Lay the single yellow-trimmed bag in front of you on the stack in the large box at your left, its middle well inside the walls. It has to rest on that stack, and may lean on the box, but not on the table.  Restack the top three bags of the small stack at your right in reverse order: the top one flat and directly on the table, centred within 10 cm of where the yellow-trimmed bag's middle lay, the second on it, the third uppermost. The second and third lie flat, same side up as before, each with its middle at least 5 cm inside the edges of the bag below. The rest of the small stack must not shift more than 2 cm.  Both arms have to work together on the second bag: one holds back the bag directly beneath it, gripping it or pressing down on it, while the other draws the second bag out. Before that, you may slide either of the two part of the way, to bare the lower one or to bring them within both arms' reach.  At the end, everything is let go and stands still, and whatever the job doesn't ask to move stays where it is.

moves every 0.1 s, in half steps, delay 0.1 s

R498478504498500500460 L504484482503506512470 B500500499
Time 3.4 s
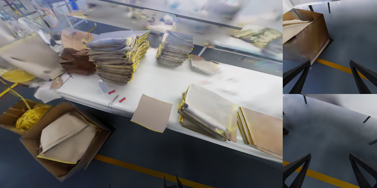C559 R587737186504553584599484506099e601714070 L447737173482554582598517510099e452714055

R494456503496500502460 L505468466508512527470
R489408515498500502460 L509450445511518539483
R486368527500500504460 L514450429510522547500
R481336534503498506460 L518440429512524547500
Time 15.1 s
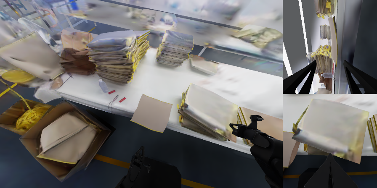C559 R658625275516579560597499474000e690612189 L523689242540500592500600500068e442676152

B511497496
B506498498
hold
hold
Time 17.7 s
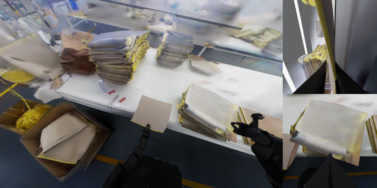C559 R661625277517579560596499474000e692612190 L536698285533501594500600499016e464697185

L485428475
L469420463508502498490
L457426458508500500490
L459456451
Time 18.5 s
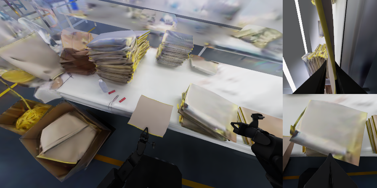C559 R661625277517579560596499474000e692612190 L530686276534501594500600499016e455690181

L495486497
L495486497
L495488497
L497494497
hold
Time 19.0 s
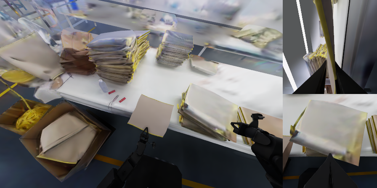C559 R661625277517579560596499474000e692612190 L530683276534500594501600500016e455690181

L499504498
hold
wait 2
L476500490500494500490
L454498478500488500490
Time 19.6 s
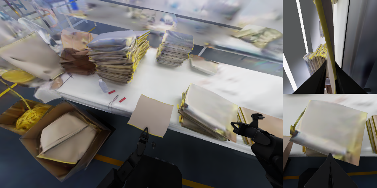C559 R661625277517579560596499474000e692612190 L529684276533500594501600500016e454689179

L420496460500480500490
L400490449500476500490
L384490441501472502490
L381488440501470502490
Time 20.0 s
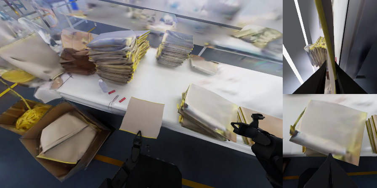C559 R661625277517579559596499473000e692612190 L512683268518500598501600500016e448683166

L379490440500468500490
L380490442500468500490
L375494446500466500490
L369498450498466501490
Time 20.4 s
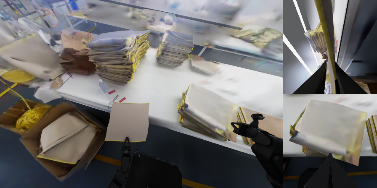C559 R661625277517579559596499473000e692612190 L487681256496499600500600501016e444671146

L363502457498464501490
L357508463497462503490
L350516470494460502490
L347516473494460502490
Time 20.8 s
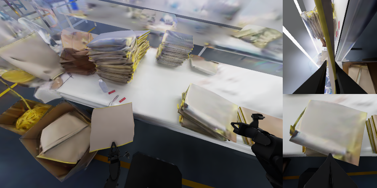C559 R661625277517579559596499473000e692612190 L462679248474500596501600500016e445664132

L345516479495460504490
L343516482495458504490
L343520488492458502490
L345520494492460502490
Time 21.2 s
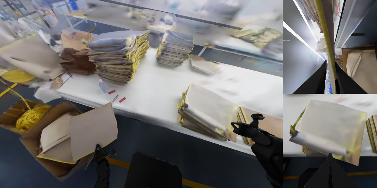C559 R661625277517579559596499473000e692612190 L434681245450503586501600497016e446662129

L347512504495462504490
L347506510499460502490
L346508508499460502490
L345512504496460501490
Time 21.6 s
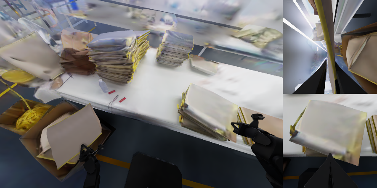C559 R661625277517579559596499473000e692612190 L406683244430506571501600493016e443662135

L347528502494460500490
L349538503492462502490
L373570505488466501490
L395596505483472499490
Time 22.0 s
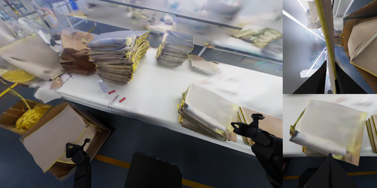C559 R661625277517579559596499473000e692612190 L379687246415506552501600490016e440665148

L426622504482480497490
L445626503481486499490
L464632506480490495490
L470630504481492497490
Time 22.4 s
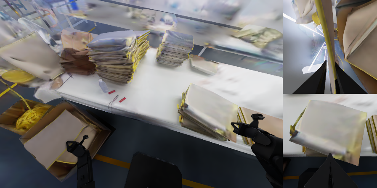C559 R661625277517579559596499473000e692612190 L367708248410512542503598481016e440671164

L476616503483492499490
L480616495482490495490
L486596487486492496490
L493576483491492496490
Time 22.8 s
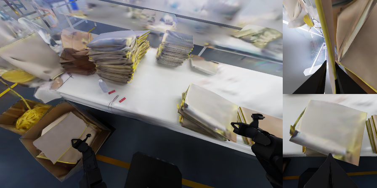C559 R661625277517579559596499473000e692612190 L363726252410515540504596472016e444678179

L496560485493496498490
L500552492495498497490
L502536493495496497540
L504524491495496497540
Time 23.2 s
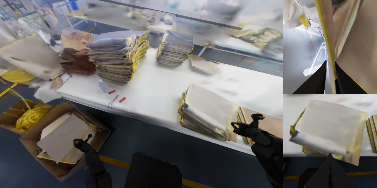C559 R661625277517579559596499473000e692612190 L362735251409516539505596471019e448680188

L505516496496498499540
L505516496496498499540
L506516498496500499540
L507514502498500499528
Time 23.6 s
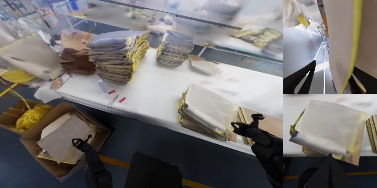C559 R661625277517579559596499473000e692612190 L362736250409516538505595470080e448680190

L506512500498500499511
L504510501
L504508499
L502504499
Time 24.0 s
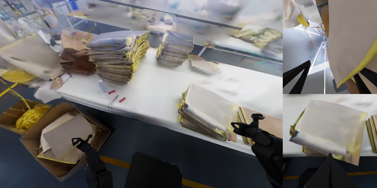C559 R661625277517579559596499473000e692612190 L362737250409517537505595469099e449680191

hold
hold
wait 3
L524494491503498495500
L548486480504498493500
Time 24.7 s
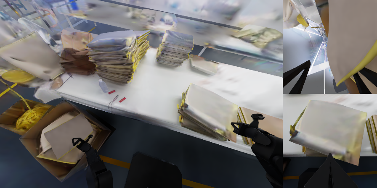C559 R661625277517579559596499473000e692612190 L363738250408518536507595469099e448680188

L570462482507512496500
Re499468490 L575444487511514495500
R505510519e495468497 L576402495515522496500
R523512535 L581384492515528496500
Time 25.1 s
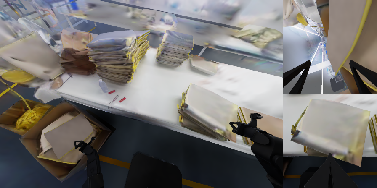C559 R660626278515579560597500475000e692611190 L374732245410522538511595471099e445679167

R533536565497504503500 L586374496514532498500
R533556588493502506500 L601380513516536498500
R530576604490502509500e459512562 L621406530516540498500
R537582608490506509500e452512566 L629428536513540496500
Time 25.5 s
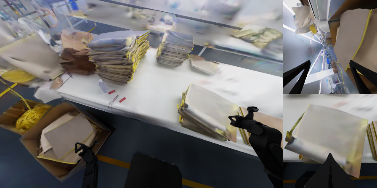C559 R666628291516578561597499476000e688610195 L391712244420520557508597478099e442669148

R549572607493508504500 L633448543509540495500
R545574606493508506500 L633454550510540497500
R538588583492508509500 L633462552508542500500
R534590561494508508500 L635470551506542498500
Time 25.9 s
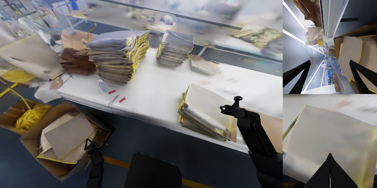C559 R672639312515580559597498477000e678612207 L415702253438516577505599484099e441666144

R525590530495508505500 L635466551506540498500
R517590510495508505500 L637458557508542498500
R502578501 L639456556510542497500
R496564501 L639454556510542499500
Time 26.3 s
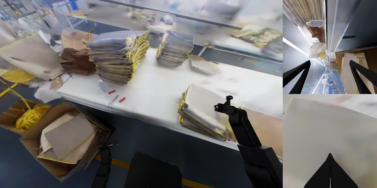C559 R676653318516581556597499474000e672617213 L440697262461514591503599486099e440665147

R494552502 L643456549510540497500
R494550500 L641456541510540497500
R494542500e501530502 L645456534510540497500
R493540498e501526502 L643456526508536498500
